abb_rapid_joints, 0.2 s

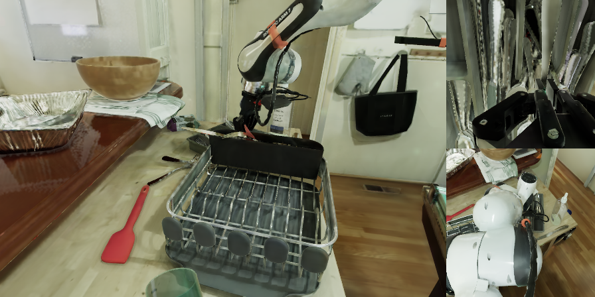R joints -3 40 -15 -99 29 142 -24, 672 -185 70, 15 10 -98, 22 97 13, 8. Camera 384 611 454, 37 -82 -45, -91 -42 3
MoveAbsJ [-3.4,40.1,-15.4,-98.5,28.5,141.6,-23.8], vmax, fine, tool0;
g_MoveTo 8.2;

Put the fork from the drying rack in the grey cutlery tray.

MoveAbsJ [-3.6,39.2,-15.4,-99.2,28.5,141.0,-23.9], vmax, fine, tool0;
g_MoveTo 0.4;
